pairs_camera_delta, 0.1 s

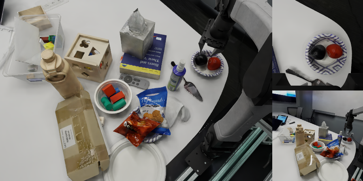R 281 -152 696, 12 18 98, 90 40 -19, 40. Camera 701, 0 -45 -89

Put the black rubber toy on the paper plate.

position x=+7 y=-8 z=+4 rotation rx=+1.0 ry=-7.0 rz=-14.5 grip=+1
